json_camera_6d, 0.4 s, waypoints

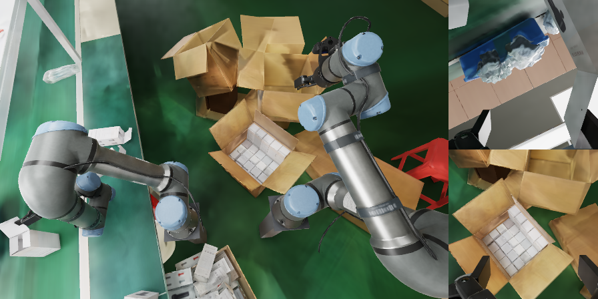R 320 -237 799, -1 -2 100, 99 -10 1, 88. L -801 257 847, -90 44 1, 26 56 -79, 88. Camera 1029, -2 -46 -89
{"right": {"position": [0.320, -0.237, 0.799], "rotation": [-0.102, -0.995, -0.019, 0.995, -0.102, 0.011], "gripper": 0.088}, "left": {"position": [-0.801, 0.257, 0.847], "rotation": [0.354, 0.703, 0.617, 0.261, 0.559, -0.787], "gripper": 0.088}}

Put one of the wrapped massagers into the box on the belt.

{"right": {"position": [0.320, -0.237, 0.799], "rotation": [-0.102, -0.995, -0.019, 0.995, -0.102, 0.011], "gripper": 0.088}, "left": {"position": [-0.780, 0.245, 0.854], "rotation": [0.389, 0.725, 0.568, 0.227, 0.522, -0.822], "gripper": 0.088}}
